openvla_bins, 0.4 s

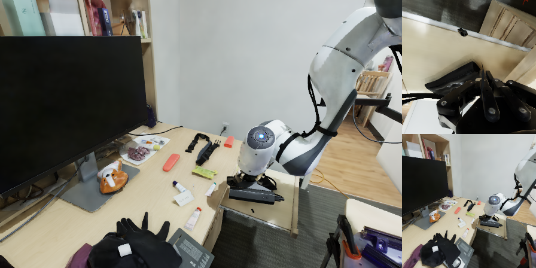R 156 220 792, 0 62 78, -99 -11 9, 6. Camera 550, 5 -88 -46

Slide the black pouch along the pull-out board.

134 143 140 128 128 128 18
